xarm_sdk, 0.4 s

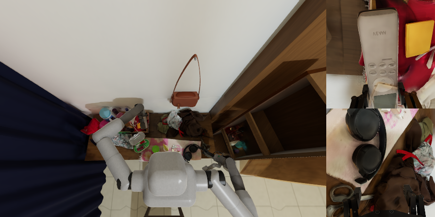R 178 -285 113, 46 54 -71, 47 53 71, 72. L 493 215 107, 10 1 -99, -16 99 -1, 46. Camera 79 17 1323, 37 1 -93, -2 -100 -2
right.set_servo_cartesian([177.7, -285.3, 112.9, 135.1, -0.4, 139.1])
right.set_gripper_position(842)
left.set_servo_cartesian([492.9, 215.3, 106.7, -179.6, 5.9, -170.6])
left.set_gripper_position(541)

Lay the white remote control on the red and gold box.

right.set_servo_cartesian([177.8, -285.5, 112.8, 135.1, -0.3, 139.0])
right.set_gripper_position(850)
left.set_servo_cartesian([494.0, 225.1, 93.3, -179.7, 5.8, -169.1])
left.set_gripper_position(411)
